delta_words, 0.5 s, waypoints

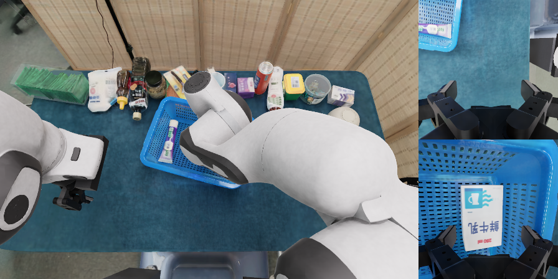R 67 761 294, 29 95 -8, 93 -30 -22, 85. L -263 529 117, -1 100 0, -7 0 -100, 85. Camera 843, 0 93 37, 100 0 0

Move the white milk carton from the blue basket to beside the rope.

R down 57 away 14 tipaway 0 close 1
